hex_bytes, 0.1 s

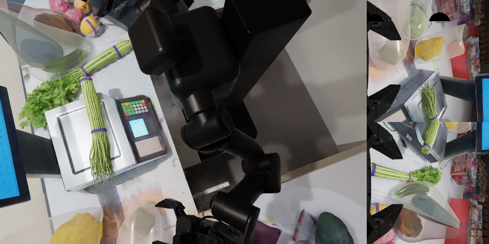R -403 793 679, -58 58 -57, -69 3 73, 108. L -105 799 -162, -82 57 3, 5 2 100, 108. Camera 1054, 0 97 23, 100 0 0

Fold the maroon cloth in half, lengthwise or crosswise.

8008008008008008000007A07FE8108197B87FB000
